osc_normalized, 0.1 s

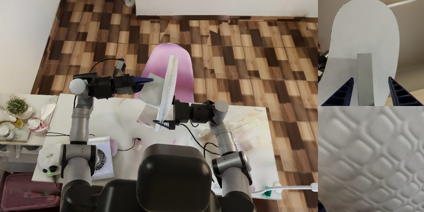R 443 40 267, -5 100 1, -100 -5 -2, 93. L 503 61 403, 21 -97 10, -21 6 98, 49. Camera -45 9 1191, 49 2 -87, 7 -100 2

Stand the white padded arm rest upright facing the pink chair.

[-0.001, -0.002, -0.002, 0.000, 0.000, 0.000, -0.02, -0.005, 0.026, -0.003, 0.000, 0.000, 0.000, 0.03]
